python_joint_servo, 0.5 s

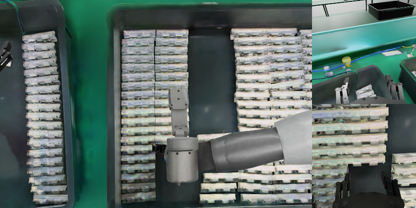R joints 69 25 -108 -115 144 -10 -76, 269 -26 82, 19 2 -98, 0 -100 -2, 63. L joints 14 28 -29 -125 -30 46 -25, 464 339 325, 92 -25 -29, -26 -97 1, 72. Camera 177 20 1046, 20 -1 -98, -4 -100 0
right.servo_j([1.212, 0.428, -1.884, -2.012, 2.508, -0.180, -1.322])
right.gripper.move(0.063)
left.servo_j([0.243, 0.491, -0.506, -2.185, -0.524, 0.806, -0.434])
left.gripper.move(0.072)

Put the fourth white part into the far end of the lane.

right.servo_j([1.175, 0.409, -1.914, -1.946, 2.475, -0.167, -1.274])
right.gripper.move(0.064)
